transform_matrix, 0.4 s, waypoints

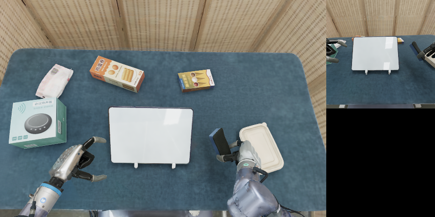R 373 -227 114, 35 67 -66, 62 -69 -37, 54, tips -27 90 123, -42 136 140, -45 75 99, -54 73 77, -71 74 70. L 317 174 176, 11 -89 -44, 99 15 -5, 98, tips -1 74 137, 9 160 147, 23 79 88, 35 78 70, 53 83 64. Camera 235 -2 847, 37 0 -93, 5 -100 2
right matrix: 0.700 0.624 0.347 0.373 0.285 -0.689 0.666 -0.227 0.655 -0.367 -0.660 0.114; gripper: 0.054; thumb: -0.027 0.090 0.123; index: -0.042 0.136 0.140; middle: -0.045 0.075 0.099; ring: -0.054 0.073 0.077; little: -0.071 0.074 0.070
left matrix: -0.108 0.988 0.112 0.317 0.430 0.148 -0.891 0.174 -0.896 -0.048 -0.441 0.176; gripper: 0.098; thumb: -0.001 0.074 0.137; index: 0.009 0.160 0.147; middle: 0.023 0.079 0.088; ring: 0.035 0.078 0.070; little: 0.053 0.083 0.064

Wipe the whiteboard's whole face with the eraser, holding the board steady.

right matrix: 0.507 0.817 0.274 0.356 0.136 -0.390 0.911 -0.131 0.851 -0.424 -0.309 0.125; gripper: 0.044
left matrix: -0.244 0.970 0.010 0.322 0.198 0.060 -0.978 0.081 -0.949 -0.237 -0.207 0.182
